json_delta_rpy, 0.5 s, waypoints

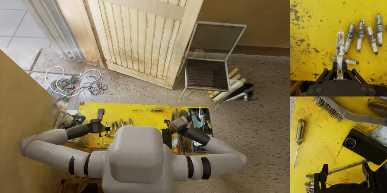R 285 -191 144, 19 11 -98, -85 -47 -22, 71. L 263 264 82, 16 -2 -99, 10 -99 4, 11. Camera -38 -11 1284, 44 -1 -90, 3 -100 2

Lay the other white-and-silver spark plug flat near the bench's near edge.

{"right": {"position": {"x": 0.0, "y": -0.2, "z": -0.1}, "rotation": {"roll": -0.1, "pitch": -0.1, "yaw": 0.1}, "grip": 0.99}, "left": {"position": {"x": -28.6, "y": -22.2, "z": -12.1}, "rotation": {"roll": -1.1, "pitch": 0.4, "yaw": 33.3}, "grip": 0.00}}
